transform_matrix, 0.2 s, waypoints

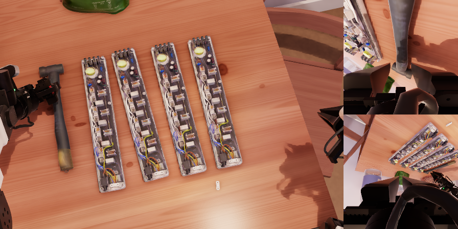R 241 -322 251, 58 41 -70, -57 82 1, 6. L 509 221 36, 50 -44 -74, 5 88 -48, 41. Camera 29 30 1113, 31 -7 -95, -23 -97 0
right matrix: -0.580 -0.567 0.584 0.241 -0.394 0.824 0.408 -0.322 -0.713 0.007 -0.702 0.251; gripper: 0.006
left matrix: -0.862 0.051 0.504 0.509 -0.204 0.875 -0.438 0.221 -0.464 -0.481 -0.744 0.036; gripper: 0.041

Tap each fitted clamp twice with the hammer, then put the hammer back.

right matrix: -0.580 -0.568 0.583 0.240 -0.394 0.823 0.409 -0.322 -0.712 0.007 -0.702 0.251; gripper: 0.007
left matrix: -0.852 0.049 0.521 0.513 -0.208 0.882 -0.424 0.223 -0.480 -0.470 -0.741 0.038; gripper: 0.042
